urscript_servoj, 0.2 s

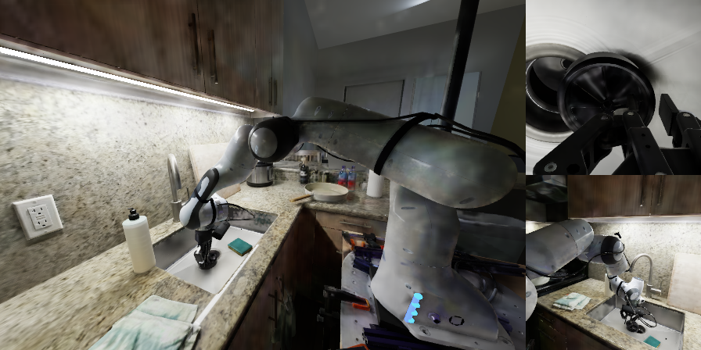R joints -1 66 -2 -80 19 145 -36, 688 -14 -129, -1 14 -99, -35 93 13, 26. Camera 163 439 429, 42 -87 -24, -90 -43 -2
servoj([-0.0164, 1.1452, -0.0323, -1.3973, 0.3248, 2.5327, -0.6340])
rq_move(180)

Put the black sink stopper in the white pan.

servoj([-0.0129, 1.1427, -0.0340, -1.3988, 0.3223, 2.5342, -0.6309])
rq_move(178)
